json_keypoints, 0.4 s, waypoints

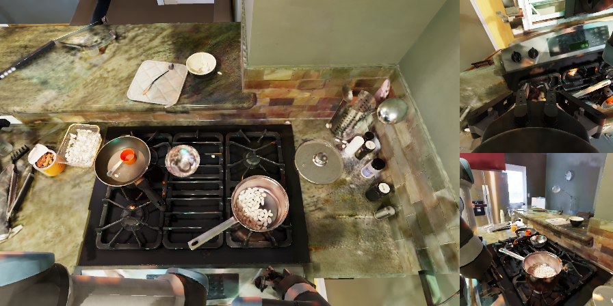R 196 -261 180, 36 10 -93, 17 97 17, 34. Camera 182 -134 915, 46 0 -89, -1 -100 0
{"arm": {"points": [153.4, -273.5, 291.3, 191.7, -287.6, 175.3, 200.7, -234.8, 184.5]}}

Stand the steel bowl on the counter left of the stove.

{"arm": {"points": [271.9, -214.2, 343.2, 296.9, -223.4, 222.9, 302.1, -168.6, 232.8]}}
